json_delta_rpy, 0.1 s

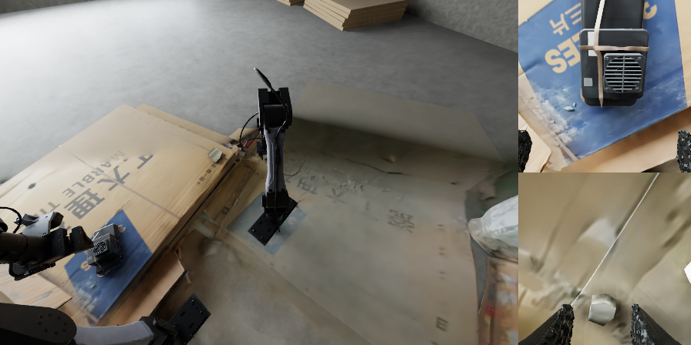R 248 -493 16, -1 1 -100, -73 -69 0, 38. L 335 258 250, 11 -5 -99, -34 -94 1, 94. Camera -120 1 795, 36 -42 -83, -76 -65 0

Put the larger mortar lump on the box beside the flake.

{"right": {"grip": 0.35}}
